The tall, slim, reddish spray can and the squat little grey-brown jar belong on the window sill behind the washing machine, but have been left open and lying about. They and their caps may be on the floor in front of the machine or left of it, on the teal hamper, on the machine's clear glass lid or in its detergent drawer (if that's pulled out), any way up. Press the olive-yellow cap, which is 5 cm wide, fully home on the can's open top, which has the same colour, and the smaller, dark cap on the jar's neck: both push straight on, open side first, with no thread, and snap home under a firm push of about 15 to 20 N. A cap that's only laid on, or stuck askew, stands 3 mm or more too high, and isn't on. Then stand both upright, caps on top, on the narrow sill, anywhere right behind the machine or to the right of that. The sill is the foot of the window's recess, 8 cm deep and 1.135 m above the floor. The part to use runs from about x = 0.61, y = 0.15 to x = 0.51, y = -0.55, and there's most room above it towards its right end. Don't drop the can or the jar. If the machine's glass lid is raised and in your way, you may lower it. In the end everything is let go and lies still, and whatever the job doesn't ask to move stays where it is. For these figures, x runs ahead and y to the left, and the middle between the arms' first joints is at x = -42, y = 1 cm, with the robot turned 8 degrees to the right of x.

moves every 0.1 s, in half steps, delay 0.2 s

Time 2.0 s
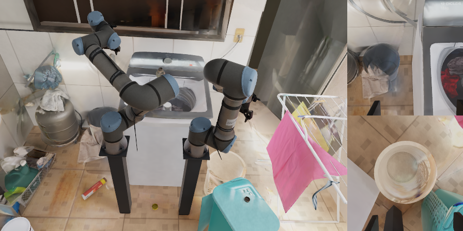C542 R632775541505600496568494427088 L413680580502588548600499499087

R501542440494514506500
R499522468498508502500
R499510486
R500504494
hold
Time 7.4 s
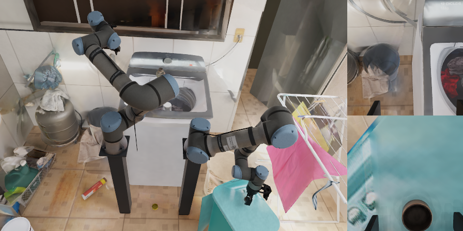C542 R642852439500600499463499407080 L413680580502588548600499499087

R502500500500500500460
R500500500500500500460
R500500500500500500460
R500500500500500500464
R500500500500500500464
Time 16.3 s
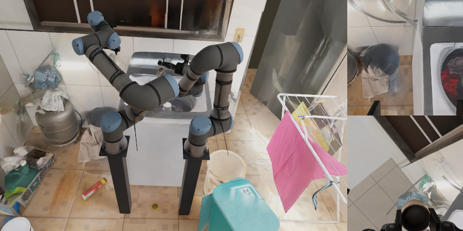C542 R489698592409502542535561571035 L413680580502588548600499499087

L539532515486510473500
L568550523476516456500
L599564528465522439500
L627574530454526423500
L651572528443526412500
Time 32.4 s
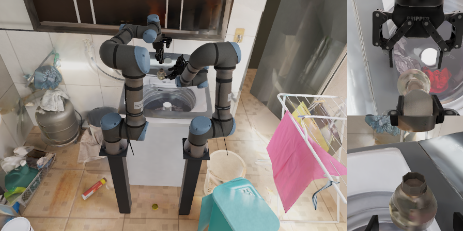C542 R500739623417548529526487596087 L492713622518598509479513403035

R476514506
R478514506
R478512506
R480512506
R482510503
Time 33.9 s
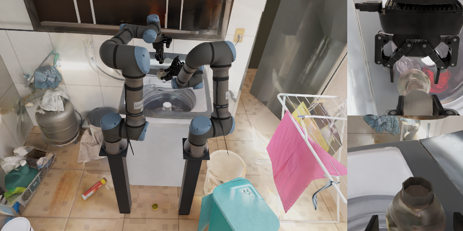C542 R492743625417548529526487596087 L492713622518598509479513403035

R492504501
R490504501
R490506503
R490506503
R490506503
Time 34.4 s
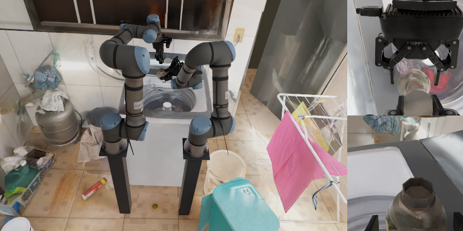C542 R491743625417548529526487596087 L492713622518598509479513403035

R492504501
R494504500
R496502498498500500460
R498502498498500500460
R498502498498500500460
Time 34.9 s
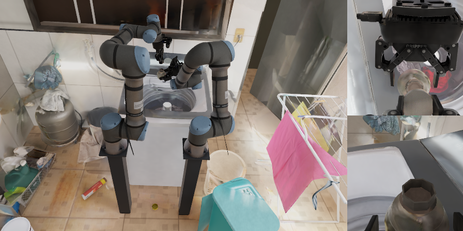C542 R490744626417548529526487596087 L492713622518598509479513403035

hold
R500500500500500500460
R500500500500500500460
R500500500500500500460
R500500500500500500460
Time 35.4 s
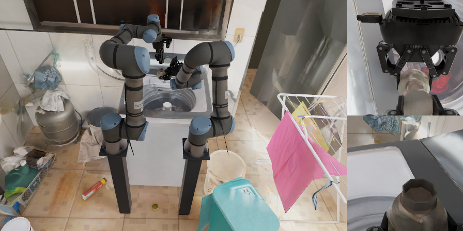C542 R490744626417548528526488596062 L492713622518598509479513403035

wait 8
L500526506498502498490
L503576512496502494490
L505602514493502491490
L503592514493502492490
L503566508496500494490
L502538506
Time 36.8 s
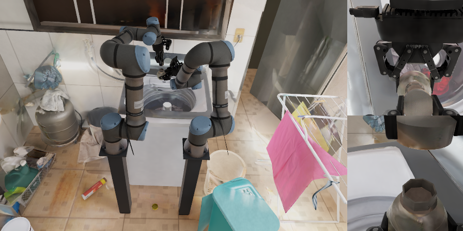C542 R490744626417548528526488596062 L493719623520598507479512403035

L500520504
L500510502
L500506502
L500504500
hold
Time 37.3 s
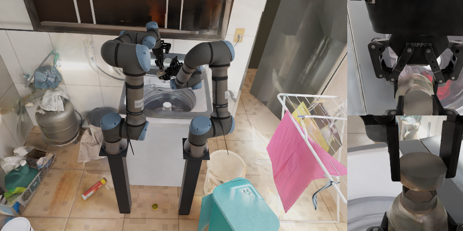C542 R490744626417548528526488596062 L493725624522597506479511403035

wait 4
L500502500
L500504500
L500508500
L500510502
L500512502
L500512502
L500512502
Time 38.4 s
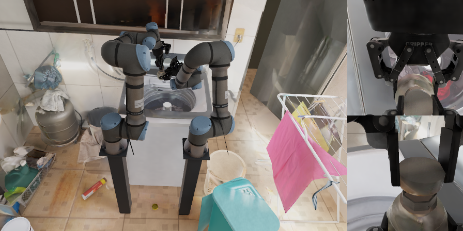C542 R490744626417548528526488596062 L493727624522597506479511403035

L500512502
L500512502
L500512502
L500512500
L500512500
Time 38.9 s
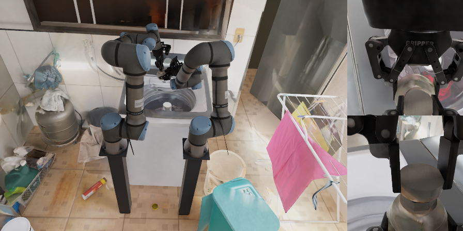C542 R490744626417548528526488596062 L493728624522597506479511403035

L500512500
L500512502
L500512502
L500512502
L500512502
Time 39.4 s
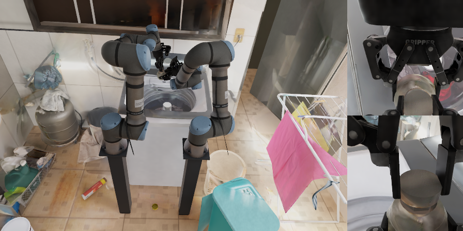C542 R490744626417548528526488596062 L493730624522597506479511403035

L500512502
L500514502
L500514502
L500512502
L500510502
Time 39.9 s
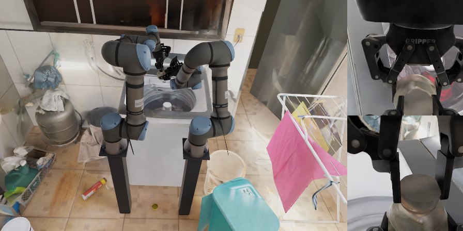C542 R490744626417548528526488596062 L493731624522597506479511403035

L500512502
L500500500
hold
hold
hold
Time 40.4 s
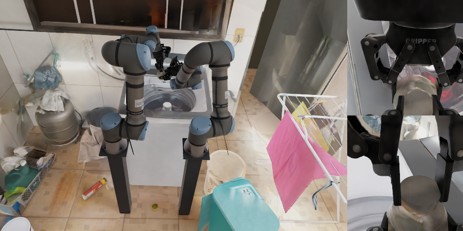C542 R490744626417548528526488596062 L493732625522597506479511403035

hold
L500498498500500500540
L500498500500500500540
L500498500500500500540
L500498500500500500540
L500498500500500500540
L500498500500500500530
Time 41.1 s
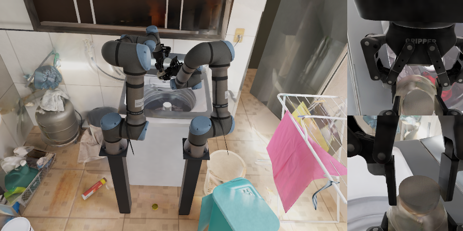C542 R490744626417548528526488596062 L493732624522597506479511403043

L500498500500500500515
L500498500500500500512
L500498500500500500506
hold
hold
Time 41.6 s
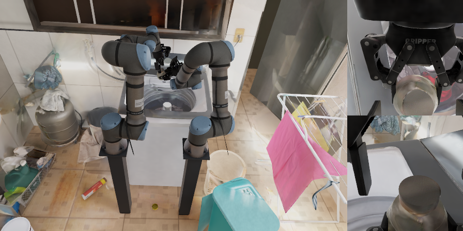C542 R490744626417548528526488596062 L493732624522597506479510403087

L494470500
L480416496
L473388492
L477400494
L483428493
L492460497
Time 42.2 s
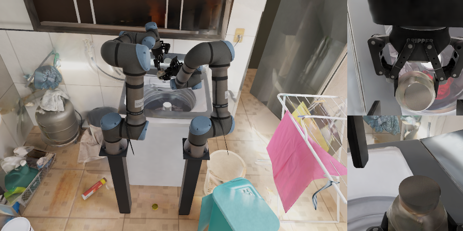C542 R490744626417548528526488596062 L491724624522597506479510403087

L496480498
L498492498
hold
hold
hold
